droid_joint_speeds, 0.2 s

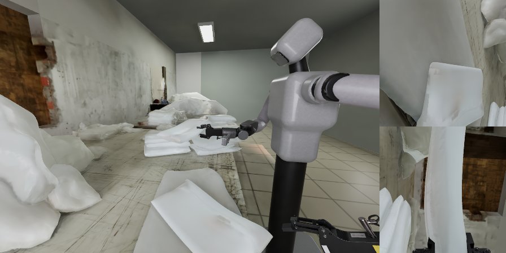R joints 7 42 -55 -119 -67 52 0, 461 -102 213, 99 13 5, -6 9 99, 34. L joints 79 36 -58 -97 -122 58 -19, 179 499 124, 77 -38 -52, 46 -23 86, 69. Camera 350 794 426, 18 -96 -20, -98 -18 0

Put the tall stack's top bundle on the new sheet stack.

[0.48, -0.41, -0.46, 0.65, 0.31, -0.80, -0.35, 0.72, 0.00, 0.00, 0.00, 0.00, 0.00, 0.00, 0.00, 0.00]
